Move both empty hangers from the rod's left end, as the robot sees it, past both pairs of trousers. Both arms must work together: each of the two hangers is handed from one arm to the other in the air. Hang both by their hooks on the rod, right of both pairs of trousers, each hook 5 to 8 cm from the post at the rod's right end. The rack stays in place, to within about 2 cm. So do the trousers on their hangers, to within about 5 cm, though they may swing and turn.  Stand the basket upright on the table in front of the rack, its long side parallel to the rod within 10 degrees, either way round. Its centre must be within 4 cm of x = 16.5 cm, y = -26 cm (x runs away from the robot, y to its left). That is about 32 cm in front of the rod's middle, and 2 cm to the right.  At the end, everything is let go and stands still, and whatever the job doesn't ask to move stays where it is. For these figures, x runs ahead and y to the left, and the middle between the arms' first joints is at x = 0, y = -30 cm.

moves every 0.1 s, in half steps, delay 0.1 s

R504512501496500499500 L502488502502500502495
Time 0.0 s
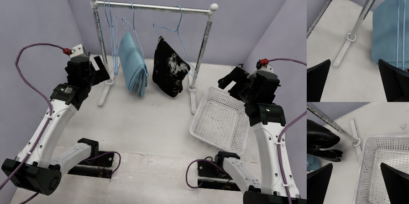C557 R585637363507540591589540476091 L435640380485539591594477525092

R511522504493502497500 L504478501503502505495
R522550507482502494500 L509450504509504510482
R533576511473504492500 L512422508514504515485
R535576509473504492500 L508416508516502515489
R536584506471504490495 L509412510516502517482
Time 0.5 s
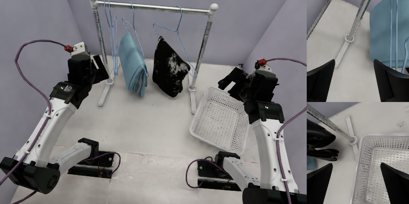C557 R588644365510548587589535471091 L439633381488535593596479521073

R536582506473502488495 L509418512515500519483
R541586507470502486500 L514416515513502522487
R545594510468504487500 L524416523515502521484
R548592512468504487500 L529420526516500523485
R550588511470506484500 L533426529515498521489
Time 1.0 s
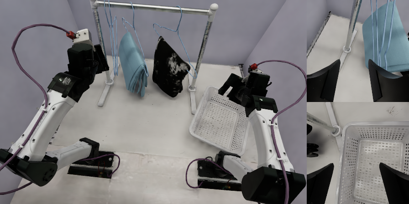C557 R594661366513565575590523464087 L445620384489527596598488514042

R552586513472506484495 L539432538517498521487
R553586515473506481495 L540430548520496518488
R552578513476506483500 L538434549522496516490
R551580517476506485500 L538440557522496514492
R550580519478506486500 L534444560521496512492
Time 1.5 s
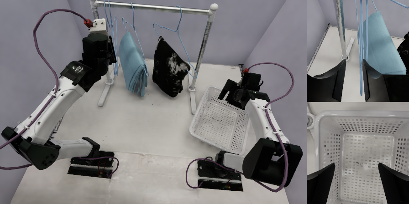C557 R600676368518576562591512459082 L454615392490522597599498511028

R541566517483506488500 L524450550518496508494
R535562519485506489500 L518456541518496506500
R531554520488504492500 L509460529515496503500
R527552520490504494500 L505460523515496501500
R525546519490504494500 L504462516515496501500
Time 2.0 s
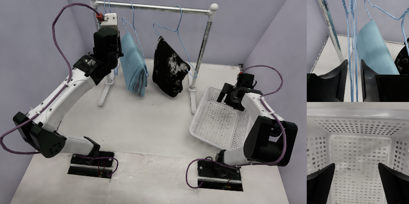C557 R604689371520583552590505458082 L459613400488517598599502511023

R524532517494504493500 L500464510512496499500
R522522517497504495500 L497468505510498500500
R522516517499504494500 L498470502510498498500
R522512517499504494500 L498472502508498498500
R522506517501504494500 L498472502508498498500
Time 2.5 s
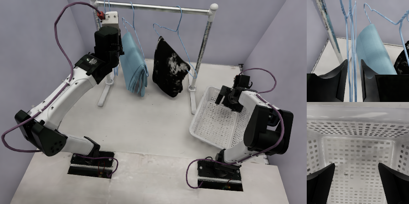C557 R605696372520586547590503457082 L459612401488515598599503512023

R522504517501504494500 L498474502508498498500
R522506517501504494500 L498482502506498499500
R520506516501504494500 L500494502
R520502514501504494500
R519496512503504493500
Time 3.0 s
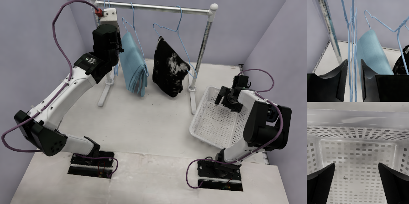C557 R606699373519587545590502457082 L459608401487512598599501513023

R519492512503504493500
R519492512503504493500
R517492511503504493500
R516494509503502493500
R511498504
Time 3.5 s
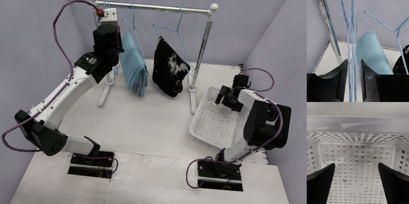C557 R607698375522586546590501456082 L459609401487512598599501513023

R506500501
hold
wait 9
R502504508
R505506515
R514508536
